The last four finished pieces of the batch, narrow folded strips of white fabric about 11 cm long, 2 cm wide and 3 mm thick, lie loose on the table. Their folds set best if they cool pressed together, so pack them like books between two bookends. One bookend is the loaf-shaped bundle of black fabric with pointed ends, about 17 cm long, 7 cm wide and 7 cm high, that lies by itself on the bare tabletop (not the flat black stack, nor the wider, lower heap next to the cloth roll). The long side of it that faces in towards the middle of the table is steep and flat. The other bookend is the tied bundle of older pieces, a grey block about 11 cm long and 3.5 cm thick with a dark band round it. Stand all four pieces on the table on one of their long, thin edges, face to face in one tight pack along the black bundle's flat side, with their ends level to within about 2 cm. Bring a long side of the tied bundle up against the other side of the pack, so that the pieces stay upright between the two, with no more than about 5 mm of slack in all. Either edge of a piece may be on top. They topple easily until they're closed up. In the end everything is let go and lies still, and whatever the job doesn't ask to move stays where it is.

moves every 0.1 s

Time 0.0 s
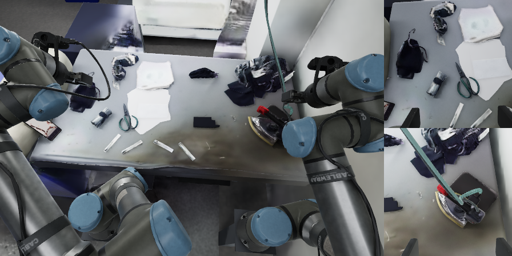C561 R596647357505590544599500489088 L409641371501588548600502493087

L497510503498502501500
L495519505497504501500
L489541511493508502500
L485555515490510503500
L481569519488512504500
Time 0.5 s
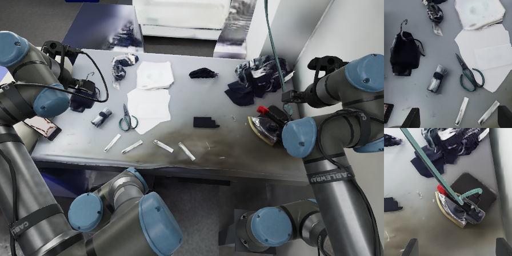C561 R596647357505590544599500489088 L405656375503592539598504483087

L480570519488513504500
L480572519488513504500
L480571520487513504500
L481572520487513505500
L480571519487514504500
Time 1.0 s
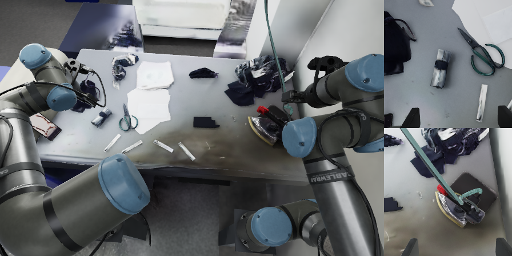C561 R596647357505590544599500489088 L395689384504598519593504462087

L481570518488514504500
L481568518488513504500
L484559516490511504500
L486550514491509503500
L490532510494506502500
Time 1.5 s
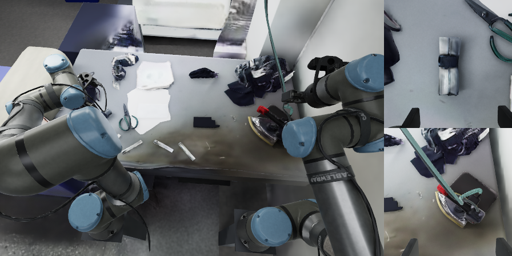C561 R596647357505590544599500489088 L388716391501600502584500446087

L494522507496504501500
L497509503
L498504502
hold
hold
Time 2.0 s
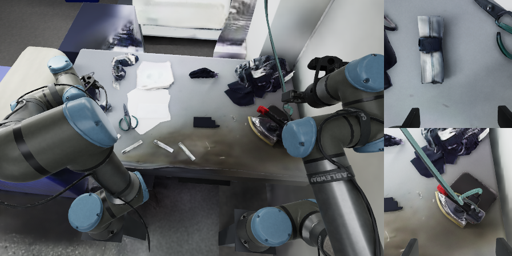C561 R596647357505590544599500489088 L387720392501600500583499444087

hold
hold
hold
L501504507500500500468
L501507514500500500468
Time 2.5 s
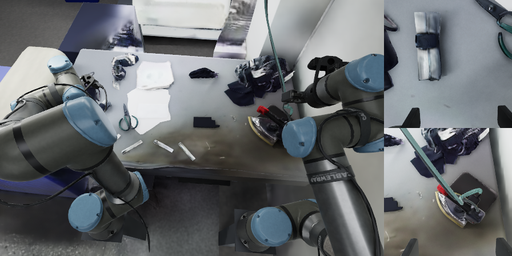C561 R596647357505590544599500489088 L386721393500600500583500444079

L503516530500501500469
L504521541500501500484
L505525545
L505523540
L504524528500501500500
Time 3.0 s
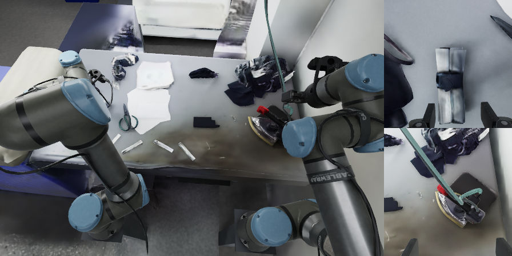C561 R596647357505590544599500489088 L387730410500600500582500443055

L503524518
L501525507
L501525503
L501522500
L502518499
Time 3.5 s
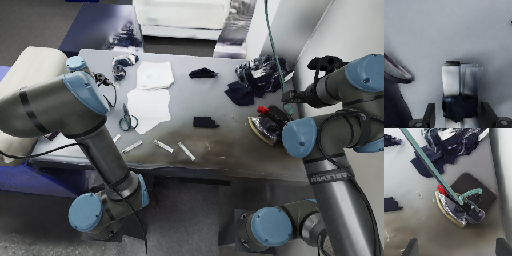C561 R596647357505590544599500489088 L387740414500600500582500443055

L501509499
L501505499
L501501499
hold
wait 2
L501500499500500500460
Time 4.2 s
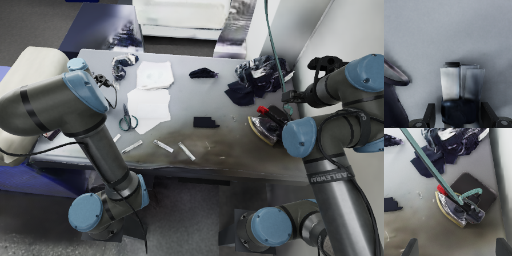C561 R596647357505590544599500489088 L387742413500600500582500443055

L501500499500500500460
L501500500500500500460
L500499501500500500460
L500499501500500500473
L500499500500500500474
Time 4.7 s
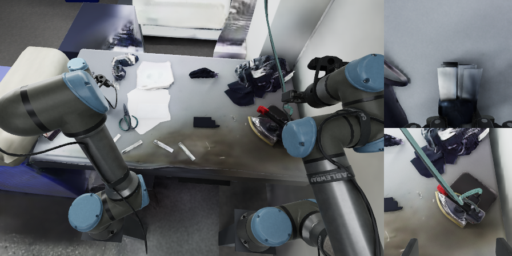C561 R596647357505590544599500489088 L388742413500600500582500443026

L500500500500500500474
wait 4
L500490500
L500480500
L511462504500503500490
L523452508500505500490
L546463515500511500490
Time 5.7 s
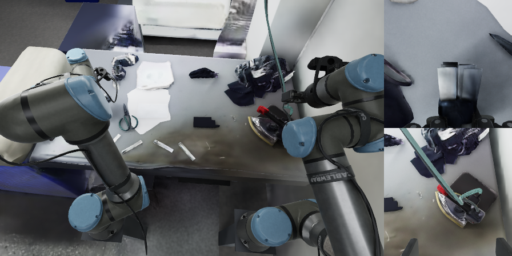C561 R596647357505590544599500489088 L393729415501600500579499439026

L560481519500516500490
L571498522500519500490
L571500523500519500490
L571502523500518500490
L571502523500518500490
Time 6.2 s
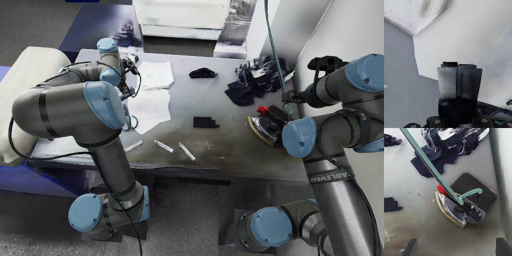C561 R596647357505590544599500489088 L424726426500600500559500419026

L571502522500518500490
L571502522500518500490
L571502522500518500490
L571502522500518500490
L571502522500518500490
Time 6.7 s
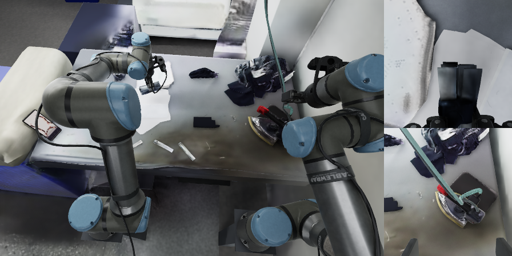C561 R596647357505590544599500489088 L456727438500600500534500406026

L571502522500518500490
L571502523500518500490
L572502523500519500490
L571502522499519500490
L571502522499518500490
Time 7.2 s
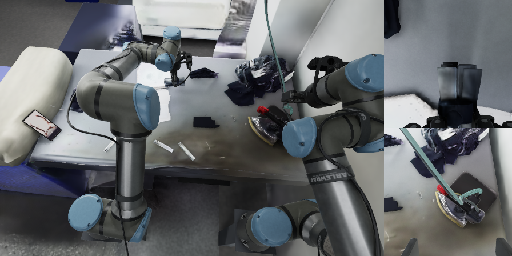C561 R596647357505590544599500489088 L488727450500600500506500400026

L569502521500517500490
L568502521500517500490
L558502517500515500490
L549502515500513501490
L532503509500508500490
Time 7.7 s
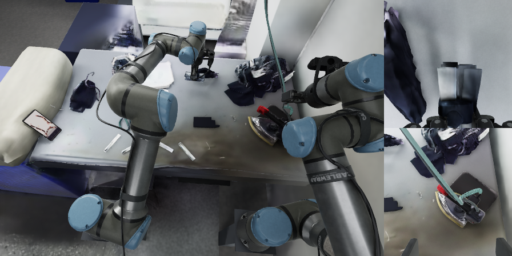C561 R596647357505590544599500489088 L514728459500600500483500402026

L523502507500506500490
L509502503
L505501501
hold
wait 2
L505507497
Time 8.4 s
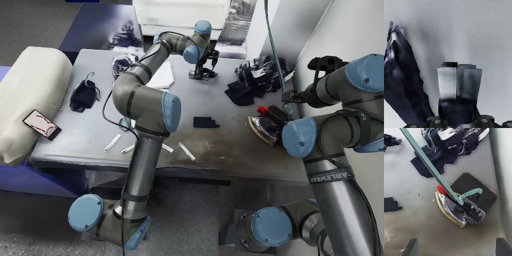C561 R596647357505590544599500489088 L518728460500600500479500402026

L510513494
L515520492
L516522491
L511521494
L507519496
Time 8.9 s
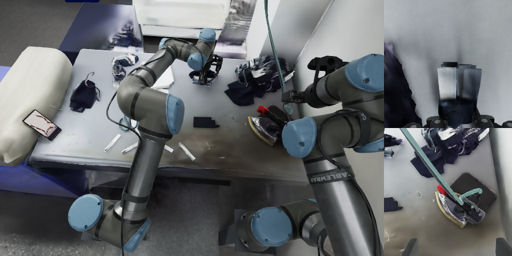C561 R596647357505590544599500489088 L524736457500600500479500402026

L502516499
L501514499
L500510499
L500507499
L500505500
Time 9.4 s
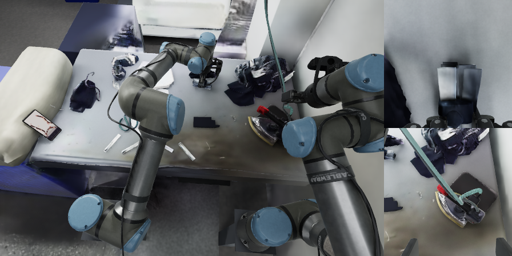C561 R596647357505590544599500489088 L524740457500600500479500402026

L500505500
L500504500
L500503500
hold
hold
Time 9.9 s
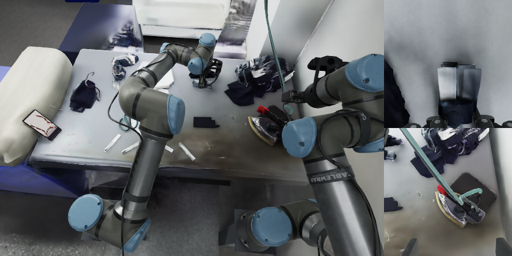C561 R596647357505590544599500489088 L524741457500600500479500402026

hold
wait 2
L500501500
L500502500500500500520
L500502500500500500520
L500501500500500500520
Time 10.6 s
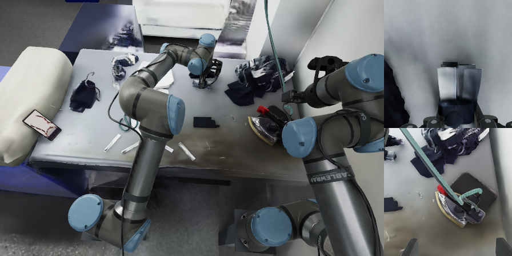C561 R596647357505590544599500489088 L524742457500600500479500402037

L500500500500500500514
hold
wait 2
L500491500
L500481500
L498458498
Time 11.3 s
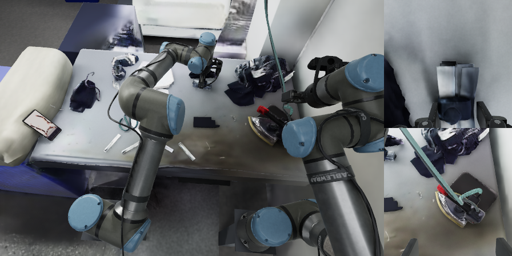C561 R596647357505590544599500489088 L524739457500600500479500402046

L495441497
L477449482500494500500
L459467470500488500500
L445488458500483500500
L443494458501483500500
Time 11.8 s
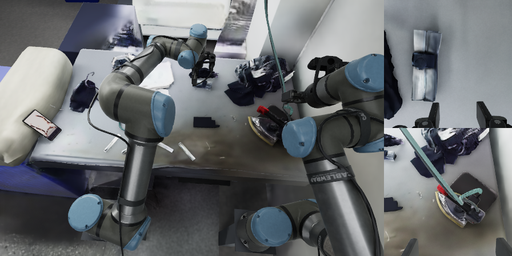C561 R596647357505590544599500489088 L510724445500600499493499400046

L442500456501483500500
L442500456500483500500
L443501456500483500500
L443501456500483500500
L443501456501484500500
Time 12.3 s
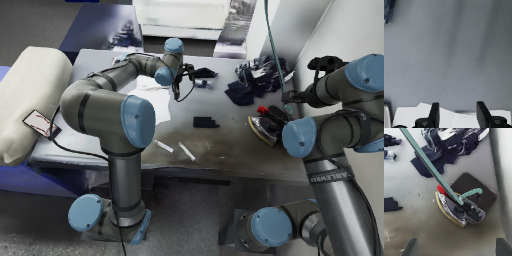C561 R596647357505590544599500489088 L484725423500600499520499402046

L442500456501484500500
L443501457501484500500
L443501457500483500500
L443501456500483500500
L442501456500483500500
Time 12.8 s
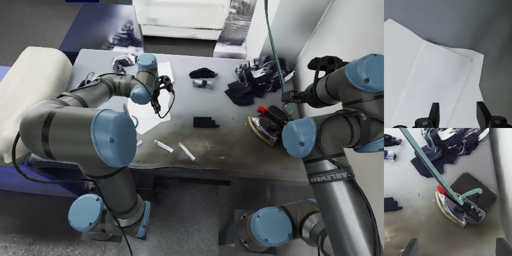C561 R596647357505590544599500489088 L459726402500600499545499411046

L443502456501483500500
L443502457501483500500
L443501456501484500500
L442501456500484500500
L442502456500484500500
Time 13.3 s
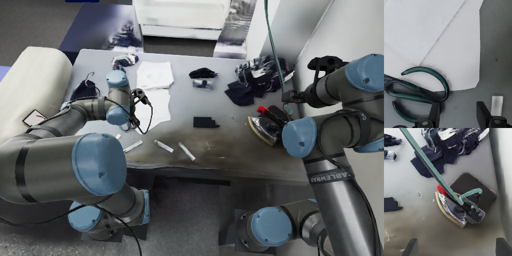C561 R596647357505590544599500489088 L434728381500600499566500425046

L443502456500483500500
L444502457501484500500
L446502459501484500500
L454502465500487500500
L462501471500489500500
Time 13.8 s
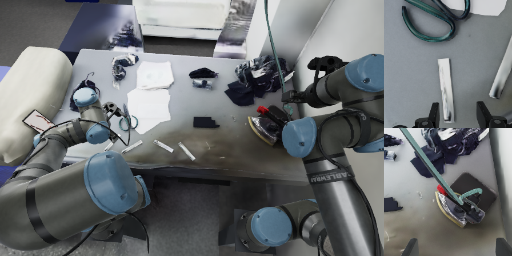C561 R596647357505590544599500489088 L411729361500600500582500443046

L475501480500493500500
L482501486500495500500
L493500494
L497499498
L500499500
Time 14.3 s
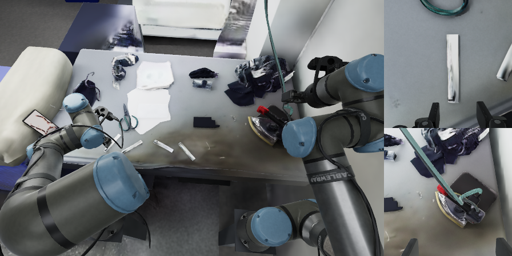C561 R596647357505590544599500489088 L405729357500600499586499448046

hold
hold
L498509499501500500482
L497519499501501500482
L497527498500501500482
L498526498
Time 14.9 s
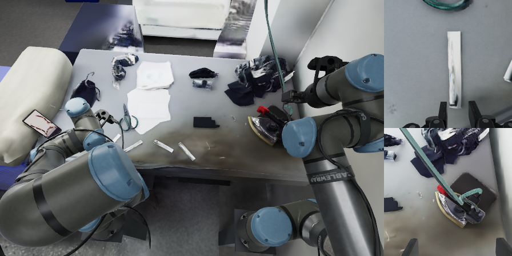C561 R596647357505590544599500489088 L404736356500600500585500448028

L498522498
L499518499
L499512500
L500509500
L500504500
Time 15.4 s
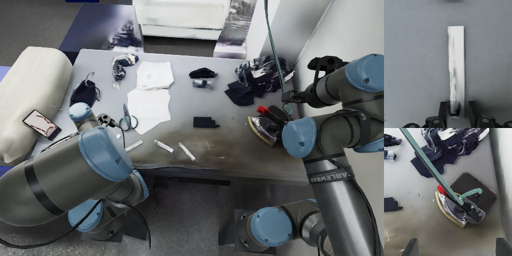C561 R596647357505590544599500489088 L404742356500600500585500448028

L500502500
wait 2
L500501500
L500502500
L500503500
L500502499
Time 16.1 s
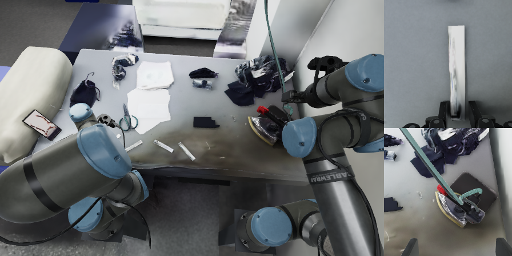C561 R596647357505590544599500489088 L404743356500600500585500448028

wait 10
L500501500
hold
hold
hold
hold
hold
hold
L500501500
hold
hold
L500500500
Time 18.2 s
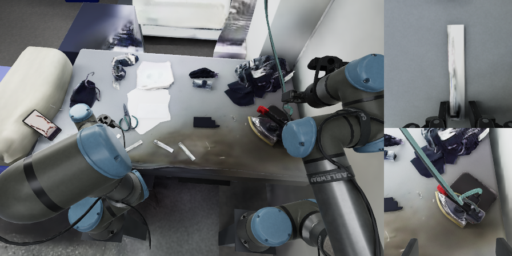C561 R596647357505590544599500489088 L404743356500600500585500448028

L500500500
hold
L500494500
L499496501
L499496501
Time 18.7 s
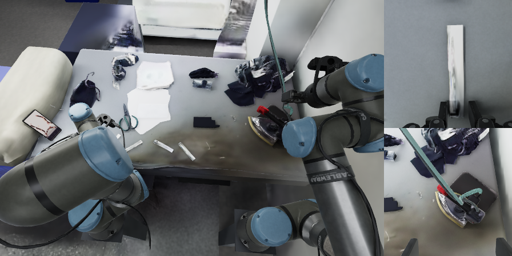C561 R596647357505590544599500489088 L404742356500600500585499448028

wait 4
L500500500
L500502500
L500503500
L500503500
hold
hold
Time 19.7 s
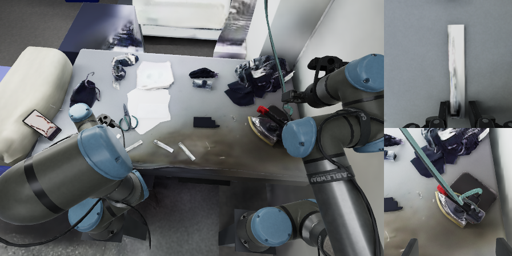C561 R596647357505590544599500489088 L404743356500600500585500448028

hold
hold
L500501500
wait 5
L501500500500500500472
L501501501500500500472
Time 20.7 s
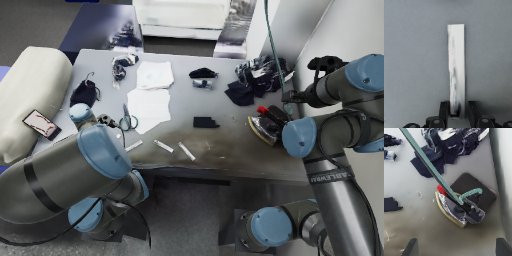C561 R596647357505590544599500489088 L404743356500600500585500448022

L501501501500500500473
L500500500500500500482
L500497499500500500483
L499499500500500500483
L500498499
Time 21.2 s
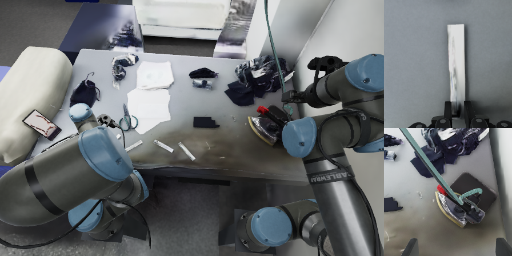C561 R596647357505590544599500489088 L404742355500600499585500448017

hold
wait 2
L500489501
L501478501
L515469507501510500490
L529470513501521500490
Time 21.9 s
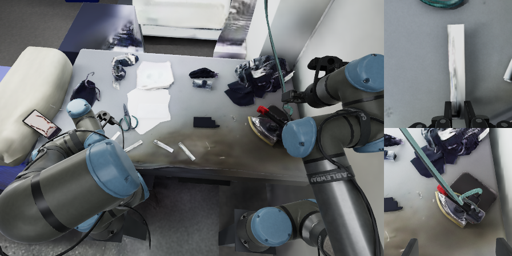C561 R596647357505590544599500489088 L407735357500600500582500442017

L538479517501528500490
L537488516500527500490
L528496511500520500490
L520497508500514500490
L508499504500506500490
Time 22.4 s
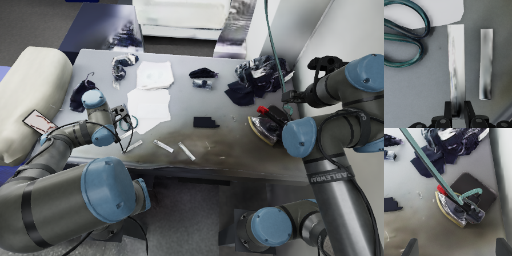C561 R596647357505590544599500489088 L419730363500600500558500419017

L504499503500503500490
hold
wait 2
L505506492
L510512484
L515519475
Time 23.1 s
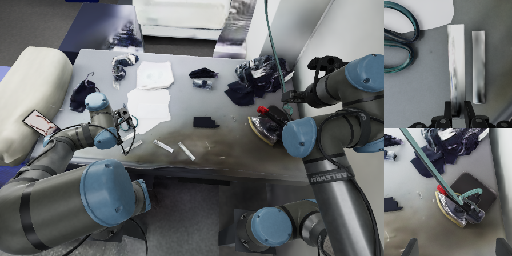C561 R596647357505590544599500489088 L422733360500600500557500418017

L516521473
L512520480
L507518488
L502514497
L501512498
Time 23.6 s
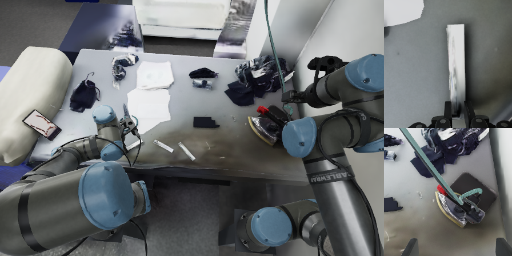C561 R596647357505590544599500489088 L426741353500600500557500418017

L500506500
L501503499
hold
hold
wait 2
L500500499500499500514
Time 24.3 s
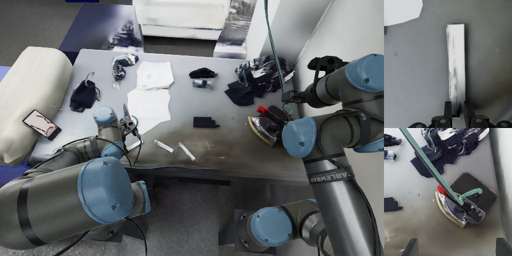C561 R596647357505590544599500489088 L426742353500600500557500418017

L500500500500499500511
L500500500500499500511
L500501500500500500505
L500502500
L500503500
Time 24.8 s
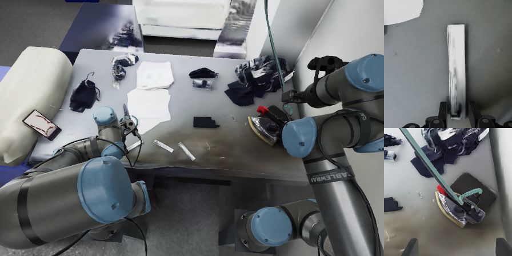C561 R596647357505590544599500489088 L426742353500600500558500418028

L500503500
hold
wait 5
L500501500
hold
hold
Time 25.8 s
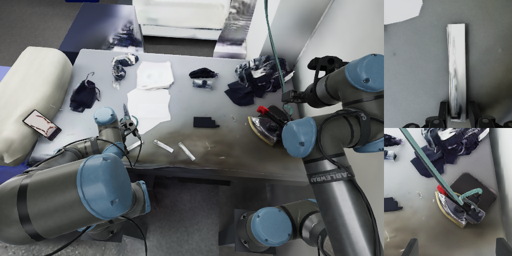C561 R596647357505590544599500489088 L426743353500600500558500418028

hold
hold
L500500500500500500471
L500500500500500500471
L500500500500500500472
